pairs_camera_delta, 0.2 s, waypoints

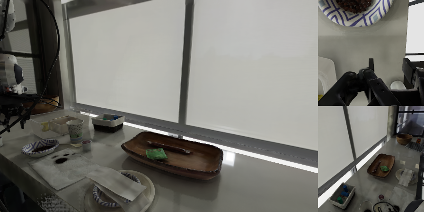R -705 110 765, -7 97 24, -56 16 -82, 48. Camera 407, 3 -98 -21

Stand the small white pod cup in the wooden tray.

position x=-53 y=+11 z=+18 rotation rx=-0.8 ry=+0.7 rz=-1.0 grip=+1
